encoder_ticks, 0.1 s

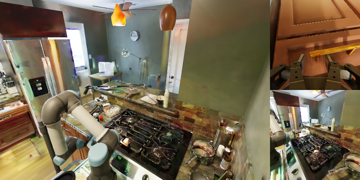R joints -254 -139 -131 -3 47 -68, 177 476 87, 66 15 -73, 0 98 20, 41. Camera -321 -493 1070, 75 53 -39, 57 -82 0
-841,467,554,2013,2587,1269,41

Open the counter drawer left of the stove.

-819,482,548,2000,2618,1290,40
